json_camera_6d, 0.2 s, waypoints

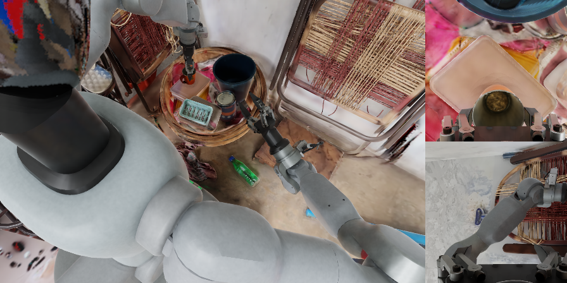R 101 -132 773, -58 -81 2, -25 20 95, 86. L -112 -316 1169, -6 52 85, 18 85 -50, 63. Camera 1122, 0 -50 -86
{"right": {"position": [0.101, -0.132, 0.773], "rotation": [0.772, -0.548, 0.321, -0.252, 0.199, 0.947], "gripper": 0.086}, "left": {"position": [-0.112, -0.316, 1.169], "rotation": [0.983, -0.118, 0.144, 0.175, 0.846, -0.504], "gripper": 0.063}}

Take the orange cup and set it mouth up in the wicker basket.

{"right": {"position": [0.101, -0.132, 0.773], "rotation": [0.773, -0.547, 0.322, -0.253, 0.200, 0.947], "gripper": 0.087}, "left": {"position": [-0.112, -0.315, 1.175], "rotation": [0.982, -0.116, 0.150, 0.176, 0.850, -0.496], "gripper": 0.022}}
